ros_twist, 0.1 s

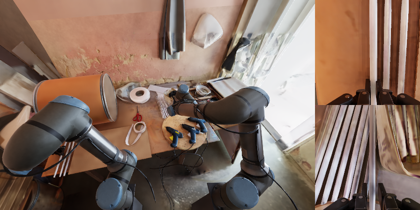R 674 -73 38, 24 13 -96, 47 -88 0, 20. L 266 775 28, 1 0 -100, 19 -98 0, 10. Camera -104 74 911, 69 0 -72, -1 -100 -1

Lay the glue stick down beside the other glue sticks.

right_twist: {linear: {x: 0.002, y: 0.002, z: -0.030}, angular: {x: 0.00, y: 0.00, z: 0.00}}
right_gripper: {position: 0.020}
left_twist: {linear: {x: 0.003, y: 0.005, z: -0.013}, angular: {x: 0.00, y: 0.00, z: 0.00}}
left_gripper: {position: 0.000}
